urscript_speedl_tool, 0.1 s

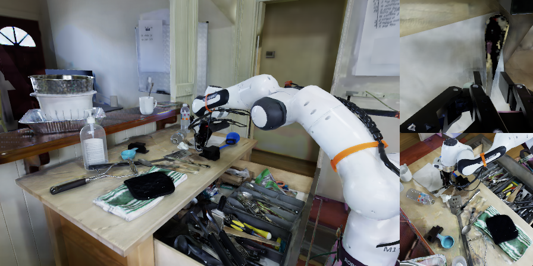R 14 445 1181, -19 97 16, -65 0 -76, 28. Camera 464, 1 30 95, 100 -2 0

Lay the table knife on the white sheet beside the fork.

speedl(in_tool([-0.004, 0.021, -0.179, 0.00, 0.00, 0.00]), a=5)
rq_move(174)
